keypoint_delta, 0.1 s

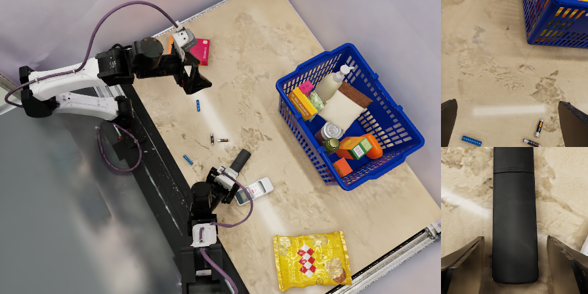R 19 1165 179, 51 48 72, 82 0 -57, 56. L -59 909 456, 88 37 29, 41 -28 -87, 89. Camera 1184, -1 97 24, 100 1 0

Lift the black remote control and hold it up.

R500500500504499498496500503 L500500500
